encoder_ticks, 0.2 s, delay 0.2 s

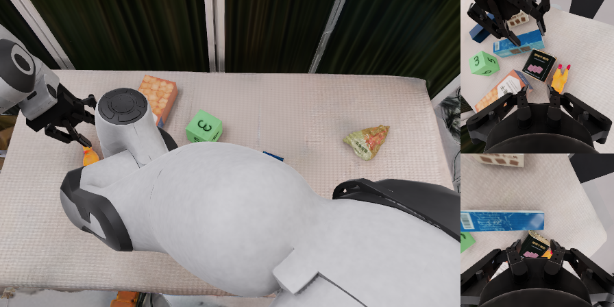R joints 43 24 3 -120 18 153 125, 428 203 99, 1 23 -97, -64 75 17, 66. L joints 16 25 -3 -114 -20 119 131, 534 302 101, -21 -38 -90, -52 82 -23, 42. Camera 168 -22 837, 39 -1 -92, -1 -100 0
2534,2322,2077,681,2250,3787,3473,66,2228,2333,2012,756,1816,3406,3540,42

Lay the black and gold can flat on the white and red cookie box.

2530,2357,2082,707,2251,3796,3459,74,2220,2323,2010,704,1804,3482,3542,41
